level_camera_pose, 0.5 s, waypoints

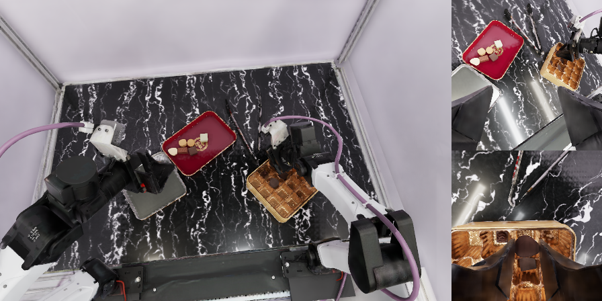R 151 835 350, -41 77 50, 76 -2 65, 33. L -172 585 238, 47 40 79, 87 -37 -33, 87. Camera 915, -1 91 42, 100 1 0
R538709337459577550576498565033 L457646310547540579587463467087

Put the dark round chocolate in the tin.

R538711337460578548576500565014
